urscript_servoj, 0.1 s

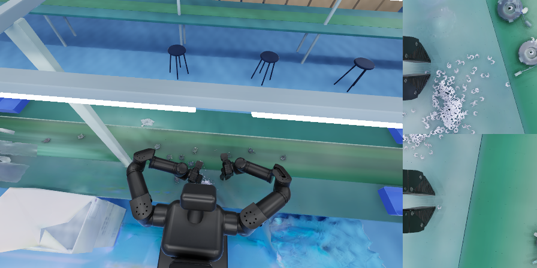R joints -81 -56 105 -112 -145 35 -61, 346 -194 30, 0 0 -100, 20 -98 0, 18. L joints -85 34 -113 -122 153 11 71, 281 22 30, 0 0 -100, -28 -96 0, 18. Camera -81 -11 1339, 53 2 -85, 8 -100 3
servoj([-1.4146, -0.9827, 1.8252, -1.9530, -2.5275, 0.6193, -1.0641]) # right
rq_move(213) # right
servoj([-1.4876, 0.5852, -1.9669, -2.1208, 2.6687, 0.1856, 1.2321]) # left
rq_move(212) # left

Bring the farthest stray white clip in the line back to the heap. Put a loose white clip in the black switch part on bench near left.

servoj([-1.4179, -0.9872, 1.8260, -1.9356, -2.5193, 0.6378, -1.0519]) # right
rq_move(212) # right
servoj([-1.4771, 0.5776, -1.9724, -2.1392, 2.6561, 0.1664, 1.2364]) # left
rq_move(213) # left
